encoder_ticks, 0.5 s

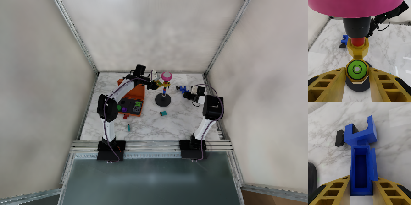R joints -10 110 54 8 -30 5, 450 -312 33, 66 37 -66, 7 -90 -43, 27. L joints -27 114 101 -30 45 33, 405 -46 245, 13 -87 -47, -99 -14 0, 32. Camera -172 13 969, 50 -2 -87, -1 -100 2
1930,3301,2659,2136,1708,2107,27,1742,3340,3201,1710,2559,2426,32

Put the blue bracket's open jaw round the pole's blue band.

1922,3095,2737,1609,1558,1749,0,1742,3340,3201,1710,2559,2426,0
